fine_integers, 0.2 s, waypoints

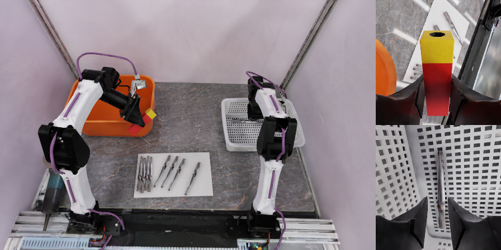R 493 -362 63, 15 -42 -89, -98 8 -20, 29. L 346 139 216, -8 -80 -60, -73 -37 58, 32. Camera -119 -44 913, 55 0 -84, 2 -100 1
49342,-36200,6294,19193,-21690,6325,2912,34628,13938,21622,20366,-9278,3670,3209

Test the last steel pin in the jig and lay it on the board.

49732,-35815,2673,19275,-21326,5624,2960,34631,13936,21621,20384,-9274,3685,0
